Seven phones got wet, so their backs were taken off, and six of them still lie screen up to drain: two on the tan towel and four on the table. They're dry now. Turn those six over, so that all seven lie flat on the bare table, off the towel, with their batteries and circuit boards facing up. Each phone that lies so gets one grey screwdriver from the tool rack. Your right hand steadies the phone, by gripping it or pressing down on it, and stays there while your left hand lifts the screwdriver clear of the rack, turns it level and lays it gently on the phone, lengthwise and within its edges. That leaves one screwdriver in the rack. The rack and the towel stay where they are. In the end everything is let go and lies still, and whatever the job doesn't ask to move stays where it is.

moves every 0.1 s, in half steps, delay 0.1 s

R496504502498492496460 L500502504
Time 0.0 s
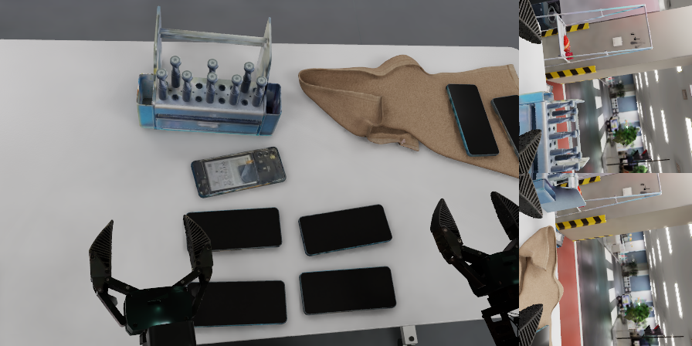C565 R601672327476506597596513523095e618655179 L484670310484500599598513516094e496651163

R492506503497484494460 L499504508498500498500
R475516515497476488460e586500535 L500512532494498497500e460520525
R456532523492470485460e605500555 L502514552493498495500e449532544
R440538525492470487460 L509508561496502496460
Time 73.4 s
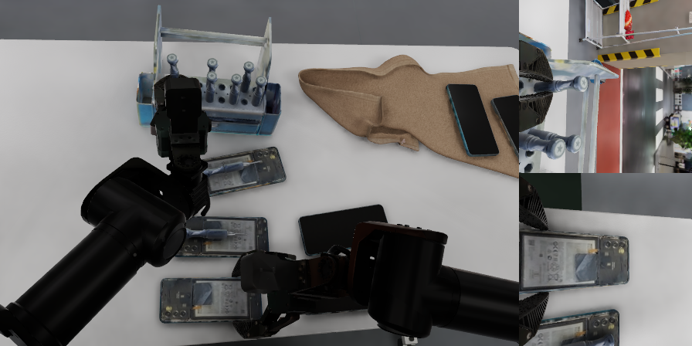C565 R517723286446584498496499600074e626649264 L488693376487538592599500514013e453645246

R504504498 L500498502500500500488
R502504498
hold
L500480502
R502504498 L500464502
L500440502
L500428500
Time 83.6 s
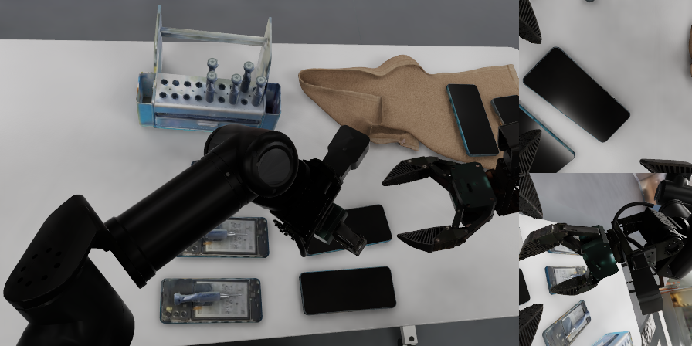C565 R569681315406532485494528596094e663631251 L560711316537592511575478438094e475636269

R520486514497506510500 L534508514513538507500
R519490512497504510500 L532508513513538507500
R511494509499502506500 L515506508507522505500
R507494507499504506500 L513506509506520503500
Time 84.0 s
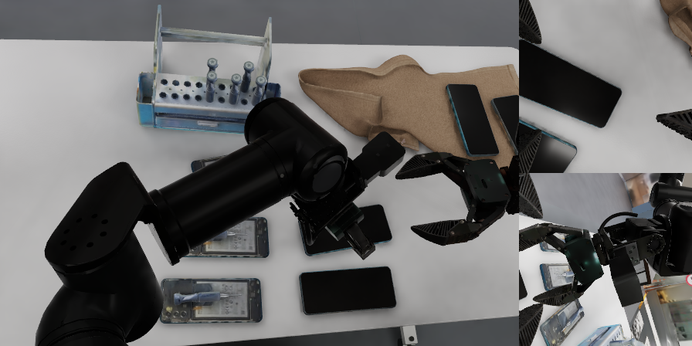C565 R573679318404526488496529596094e663632250 L567713318536593509559485421094e481630275

R505490506499504508500 L515508510510526503500e512468521
R507494505499502506500 L517506506508524503500e512470519
R504494504499502506500 L509506507508522503500
R502494504499504506500 L509508507508522503500
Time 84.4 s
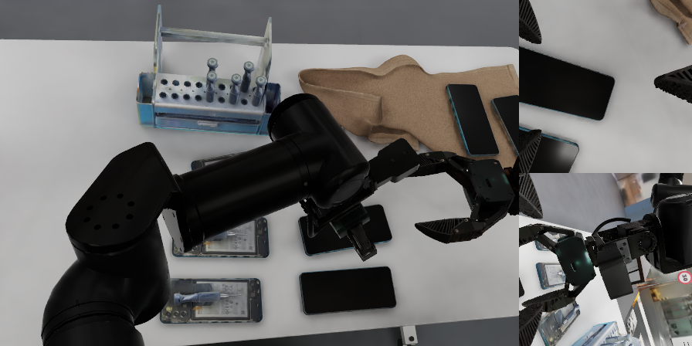C565 R574678318403521489496529595094e663633249 L570714320536593508545490411094e484625278

R504496504499504506500 L511508505508524503500
R502496504 L508504501506516501500
R500496504501502506500 L504506504508518503500
R500496502501504508500 L506508503510528503500
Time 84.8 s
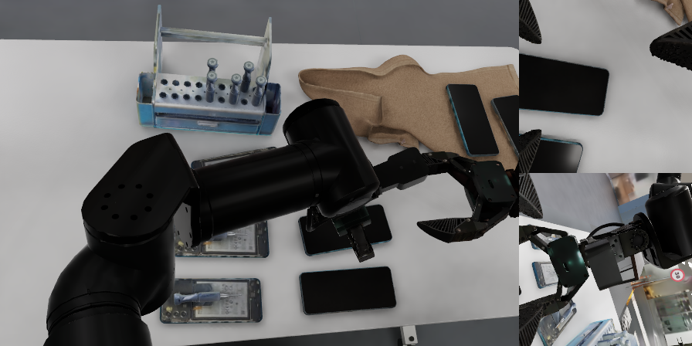C565 R574677319402518491497529596094e663633248 L571716320536593508532495405094e486623279

R500500500499504506500 L506506501508524503500
L500504500504510502500
R500496502
R500496502
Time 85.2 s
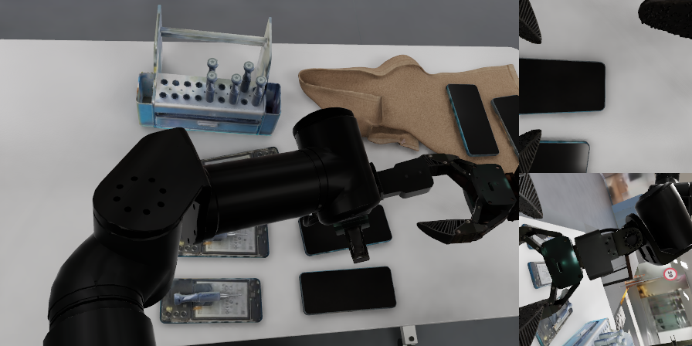C565 R574677319401515493498530595094e663634248 L572717320536593507522499403094e487621280

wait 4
L506510503
L510520503
L512522501
L508520497
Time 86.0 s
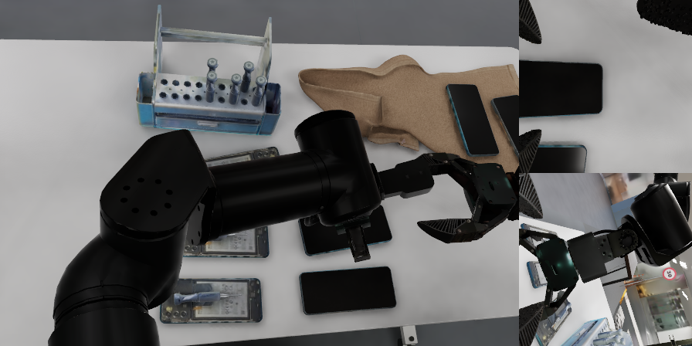C565 R575677319401515493498530595094e663634248 L574719321536593508522500402094e488622280

L506514499
L504514498
L502516498
L502518498
